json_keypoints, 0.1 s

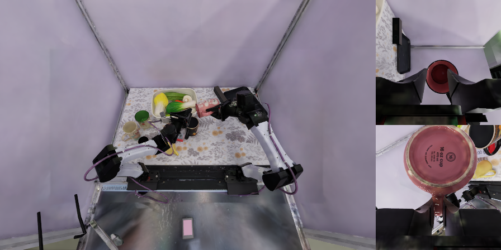R 267 -90 351, 50 71 -50, -53 -20 -83, 14. L 293 15 303, 95 -32 3, -3 3 100, 45. Camera -181 11 972, 51 1 -86, 1 -100 -1
{"right": {"points": [206.6, -174.9, 410.8, 276.0, -86.6, 365.3, 258.1, -93.6, 337.2]}, "left": {"points": [179.4, 53.2, 298.6, 292.2, 15.8, 335.2, 293.9, 13.7, 270.1]}}

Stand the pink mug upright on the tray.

{"right": {"points": [206.2, -173.8, 423.6, 273.2, -83.4, 380.7, 264.1, -87.2, 363.3]}, "left": {"points": [179.4, 53.2, 298.6, 292.2, 15.9, 335.7, 293.9, 13.7, 269.6]}}
